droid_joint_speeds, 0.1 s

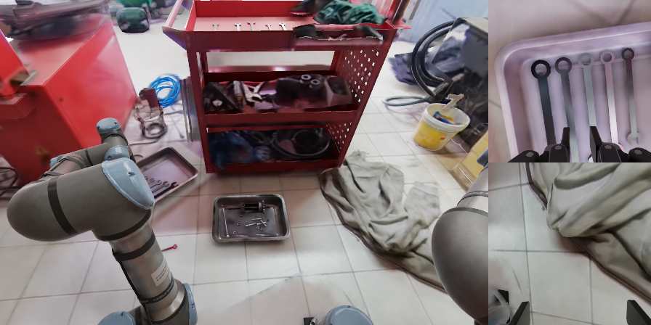R joints -143 -99 -87 -103 103 -56, 223 -717 271, 0 38 -93, 0 -93 -38, 88. L joints -64 -110 -98 -62 90 261, 587 435 113, -1 0 -100, 82 57 -1, 22. Camera -106 -15 959, 69 -3 -73, -3 -100 1

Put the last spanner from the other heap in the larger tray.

[0.00, 0.00, 0.00, 0.00, 0.00, 0.00, 0.00, -0.05, 0.63, -0.91, 0.28, -0.01, 0.27, 0.75]
